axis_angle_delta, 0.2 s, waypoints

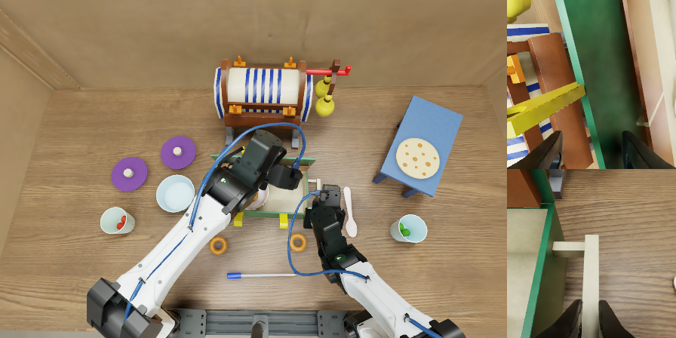R 331 -168 82, 78 -5 -62, -5 -100 1, 10. L 411 -16 221, 61 -24 -75, -70 27 -66, 38. Camera 148 -5 869, 33 3 -94, 0 -100 -3

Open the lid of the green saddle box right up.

right position: -0.2 0.1 -0.1; rotation: 0.95 0.02 -0.32 0.7; gripper: 0.0
left position: 2.2 0.5 0.4; rotation: 0.34 0.94 -0.01 3.2; gripper: 4.3
